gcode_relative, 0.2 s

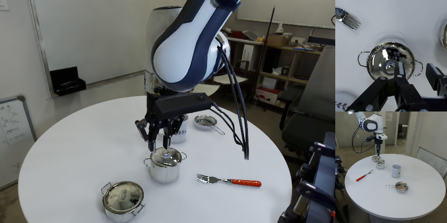R 545 161 130, 0 2 -100, 37 93 2, 37. Camera 241 534 488, 54 -71 -46, -78 -62 5

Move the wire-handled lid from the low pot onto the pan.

G91 G1 X2.4 Y48.1 Z-8.8 A-0.1 B0.0 C-10.4 S37.2
